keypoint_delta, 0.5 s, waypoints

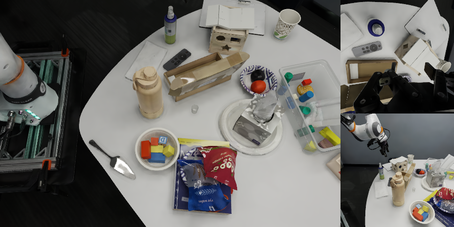R 81 638 779, 35 93 8, 77 -33 54, 68. Camera 909, 0 90 43, 100 0 0

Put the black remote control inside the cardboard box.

R479511449501498479454514540
